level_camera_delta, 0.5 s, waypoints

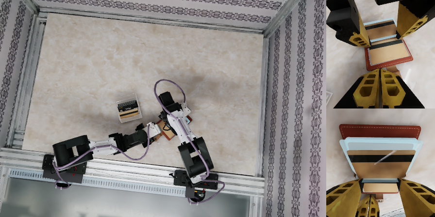R 37 1430 184, 0 100 -8, 68 -6 -73, 66. L -38 1439 155, 67 64 37, 48 0 -88, 0. Camera 1451, 0 98 18, 100 0 0

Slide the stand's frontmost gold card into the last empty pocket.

R505500503500500500499 L498503499499501503500
